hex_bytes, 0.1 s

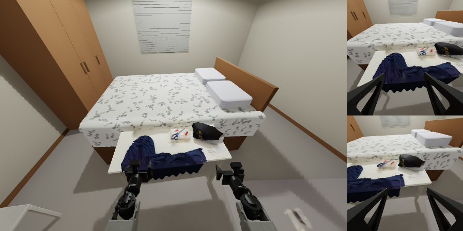R 291 628 293, -2 36 93, 100 1 2, 89. L -182 606 298, 0 32 95, 100 1 0, 89. Base. Camera 879, 0 64 77, 100 0 0

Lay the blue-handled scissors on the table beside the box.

8008008008008008000238008008008008008000278407FF802
